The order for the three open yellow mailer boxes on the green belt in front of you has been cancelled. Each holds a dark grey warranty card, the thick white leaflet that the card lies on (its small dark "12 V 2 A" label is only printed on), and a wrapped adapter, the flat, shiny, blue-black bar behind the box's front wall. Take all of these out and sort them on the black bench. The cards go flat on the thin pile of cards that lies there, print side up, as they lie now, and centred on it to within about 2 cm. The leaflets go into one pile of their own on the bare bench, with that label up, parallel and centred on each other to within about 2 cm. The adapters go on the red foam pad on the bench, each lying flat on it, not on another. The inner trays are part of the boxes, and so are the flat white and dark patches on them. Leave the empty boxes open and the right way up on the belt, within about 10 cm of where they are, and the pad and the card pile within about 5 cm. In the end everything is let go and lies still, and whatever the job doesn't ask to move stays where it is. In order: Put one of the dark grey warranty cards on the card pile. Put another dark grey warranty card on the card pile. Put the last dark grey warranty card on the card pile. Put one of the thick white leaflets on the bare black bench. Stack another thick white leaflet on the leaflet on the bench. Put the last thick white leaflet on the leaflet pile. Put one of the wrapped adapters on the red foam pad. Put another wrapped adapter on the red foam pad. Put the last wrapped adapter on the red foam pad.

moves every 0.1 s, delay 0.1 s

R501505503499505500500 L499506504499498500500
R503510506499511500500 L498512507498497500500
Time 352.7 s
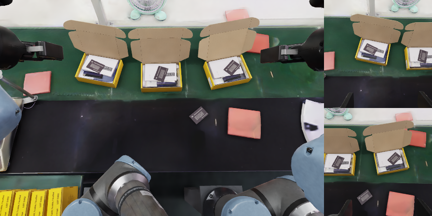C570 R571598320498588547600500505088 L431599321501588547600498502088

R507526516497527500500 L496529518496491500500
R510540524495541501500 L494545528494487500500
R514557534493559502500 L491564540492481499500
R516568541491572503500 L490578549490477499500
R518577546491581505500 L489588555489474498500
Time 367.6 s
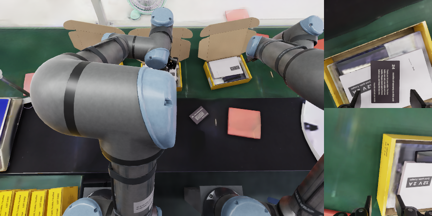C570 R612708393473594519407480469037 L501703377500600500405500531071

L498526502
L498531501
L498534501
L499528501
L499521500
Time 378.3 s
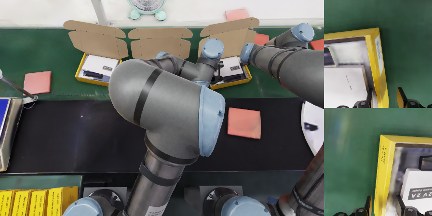C570 R609716393473594520407480469037 L560716382517595528402520490038

R494501497 L506500501
R495496497 L505495500
R495492496 L504490498
R495483492 L505481493
R496475488 L506472488
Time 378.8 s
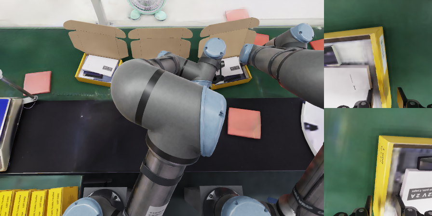C570 R609716392474594520407481469037 L561716382516595528402519490037

R498472484 L508467485
R499471482 L509466482
R499478484 L509473485
R498485487 L507480488
R497492491 L506486492
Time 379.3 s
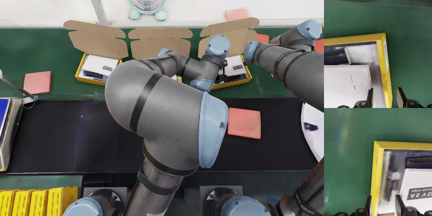C570 R609707388474595520407481469037 L561708378515595528402519490037

R496496494 L506491495
R496499496 L505493497
R496500497 L505494498
R495500498 L505495499
R495501498 L505495499
R495501498 L505495499
R495501498 L505495499
R495501498 L505495499
R495500498 L505495499
R495500498 L505495499
R495500499 L505495499
R495501499 L505495499
R490501495 L499495496
R485501491499501501500 L494495493
R468502479 L477496483501502499500
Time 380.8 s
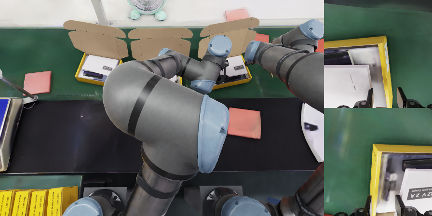C570 R609706387474595520407481469037 L561707377515595527402519490037

R453502469499503501500 L462497475501503499500
R436502457499504501500 L444497464501504499500
R423503447499504501500 L431498456501505498500
R414503441499505501500 L422498450501506498500
R409503437500505501500 L417498447500506498500
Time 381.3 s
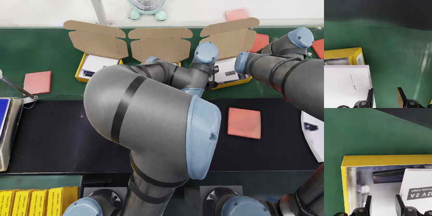C570 R593707375475595520406481473037 L545708367516595527402519493037

R407503435500505501500 L415498445500507499500
R406503433500505501500 L414499444500507499500
R405504433500505501500 L414500444501507499500
R405505433500505501500 L413502444501507499500
R405508433500505501500 L414504444501506498500
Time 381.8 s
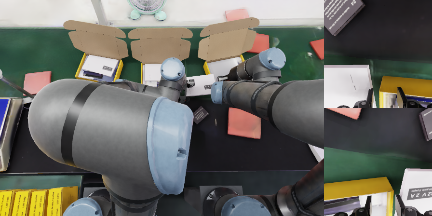C570 R567708356476595522404481478037 L518708351518595526402519499037

R405510433500505501500 L414507444501506498500
R406513433500505501500 L414510443501506498500
R406514433500505501500 L415512443500506499500
R412518438500505501500 L421517447500506499500
R418521442500505501500 L427520451500506499500
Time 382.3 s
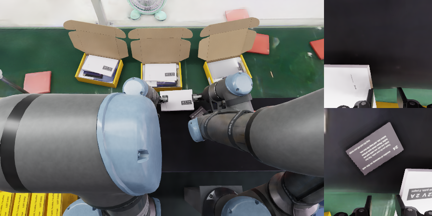C570 R542712338477595523403481483037 L493711336519595525402519504037

R435525454500504501500 L444525461500505499500
R449528465 L459528470501504499500
R466526477 L476526480
R478522486 L488523487
R488515492 L495516492
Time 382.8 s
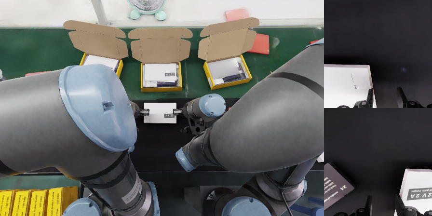C570 R524720325478595524403481488036 L475719325520595525402518509037

R493509496 L498510495
R498505498 L498506497
R502502499 L496503498
R504501499 L495501498
R506500500 L494501498
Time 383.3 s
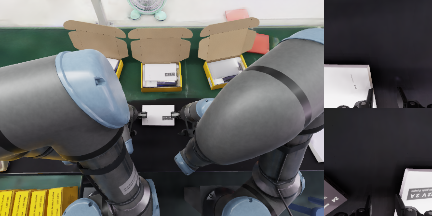C570 R523722324477594524403480487037 L474722324521595525402519510037

R506501499 L495500499
R505501499 L497500499
R503501499
R502501499
R502501499
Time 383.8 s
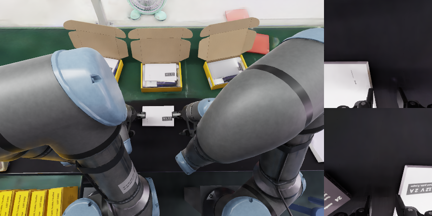C570 R524722324477594524403480487037 L473722324521595525402519510037

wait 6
R499496500 L500496500
R500492500 L500492500
R500485505 L500485504
R500478509 L500480508
R501474526500500500493 L500475526500500500493
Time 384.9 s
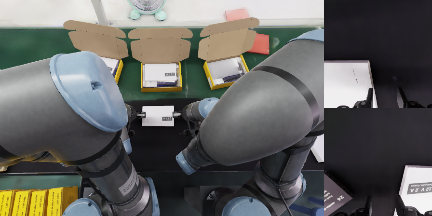C570 R525721324477595524403480487037 L473720324521595525402520510037

R501470542500500500493 L501472542500500500493
R503469565500500500493 L502471565500500500493
R504468583 L503470583
R505471597 L504474597500501500500
R506475606 L504478605
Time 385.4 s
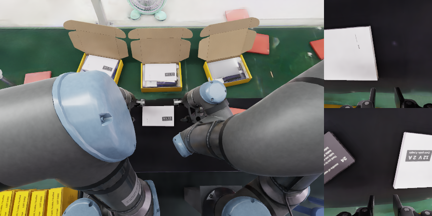C570 R525713338478595523403480488030 L473712338522594525402520510030

R506482608500501500500 L505485606
R507489607 L505491606
R506494591 L504495591
R505497576 L504498576499501500500
R504499552 L503500552
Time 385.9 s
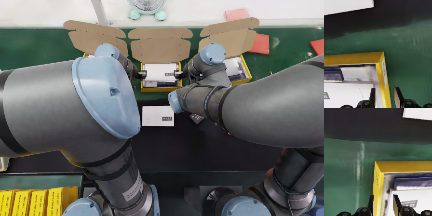C570 R526708371478595523403480488030 L474707371522594525403520511030

R502499533 L502501533
R501500519 L501501518
R501500510 L500501509
R500500505 L500501505
R500499503 L500501502
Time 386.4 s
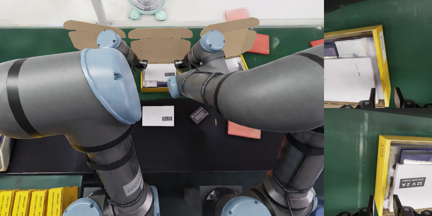C570 R527708379478595523403480488030 L474707379522595524403520511030

hold
hold
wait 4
R500503499 L500503500
R500506499 L500505500
R500512499 L499511500
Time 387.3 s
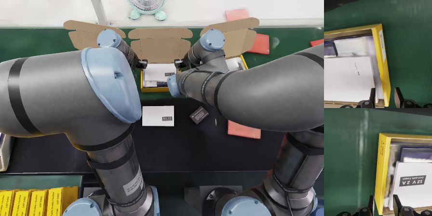C570 R527708380478595523403480488030 L474707380522595524403520511030

R499517498 L499517499
R499521498 L499520499
R499522498 L499522499
R499520498 L498520500
R499517498 L498517500
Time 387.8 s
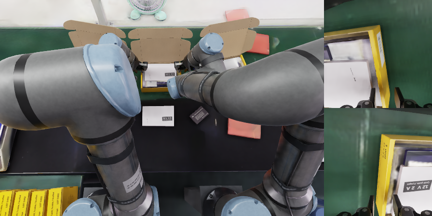C570 R527712380478595524403480488030 L474712379522595524403520511030

R499513499 L499512500
R499509499 L500509500
R497506499 L503505500
R495504499 L506503500
R494502499 L508502500
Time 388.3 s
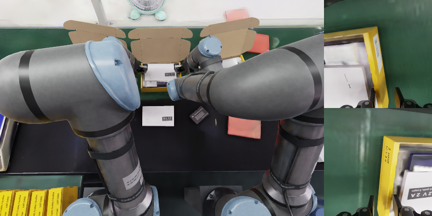C570 R527716380478595523403480488030 L474716379522595524403520511030

R493502499 L509501500
R494500499 L507500500
R495500500 L505499500
R496495498 L503494500
R496490497 L503489498
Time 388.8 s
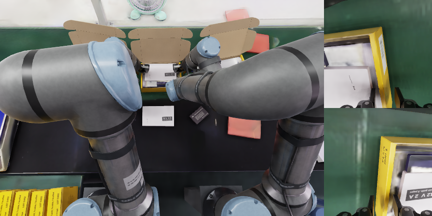C570 R526716380478595524403480489030 L476716379522595524403520511030

R497480492 L503479493
R497471487 L503470488
R497469484 L503469484
R497470482 L503470483
R496477485 L503477486
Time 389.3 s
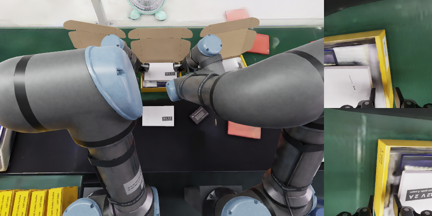C570 R526710377478595523403481489030 L476709376522595524403519511030

R496484489 L503484490
R496490493 L503490494
R496494496 L502494497
R496497497 L502497498
R496498498 L502498499
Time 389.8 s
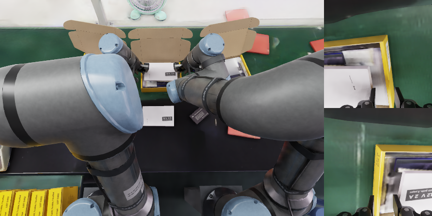C570 R526706374478595523403481489030 L476706374521595524402519511030

R496498498 L502498499
R496498499 L502498500
R496498499 L502498500
R496499499 L503498500
R496499499 L503499500
R496499499 L503499500
R496499499 L503499500
R496499499 L503499500
R496499499 L503498500
R495499492 L503499493
R494499486 L503499487
R492500467 L502500467
R491501450 L500501450
R489503429 L498503429
R488504413 L497505413
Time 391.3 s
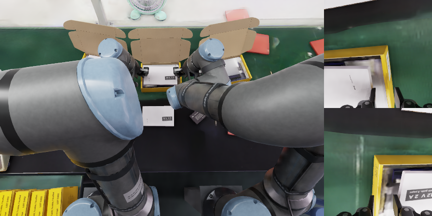C570 R525707367479595523402481489030 L476706367521595523402519511030

R488508403 L497510403501500499500
R488512398 L497514398
R489520403 L498521403
R489526410 L498527409
R491530429 L500531428
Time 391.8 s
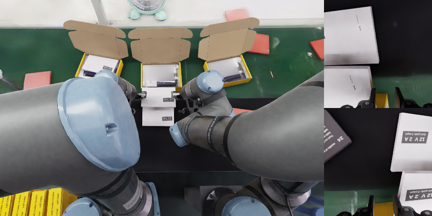C570 R523712337479595523402481489030 L473711337521595524402519510030

R492532446 L501533445
R494529465 L502530464
R494524479 L503525478
R496516489 L502517488
R498509495 L501511494
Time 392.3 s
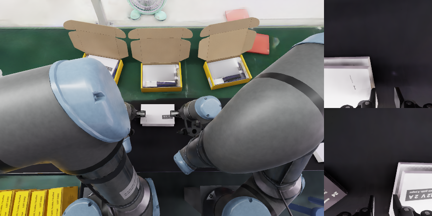C570 R522720324479595523402481489030 L473719324521595525402519510030

R501504498 L498506497
R504501499 L495503498
R506500499 L494502499
R508500499 L493501500
R508501499 L494500500
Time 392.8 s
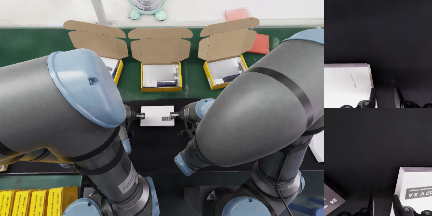C570 R523722323478595524403480488030 L472721323522594524403520511030

R505500499 L496500500
R503500499 L497500500
R502500499
hold
hold
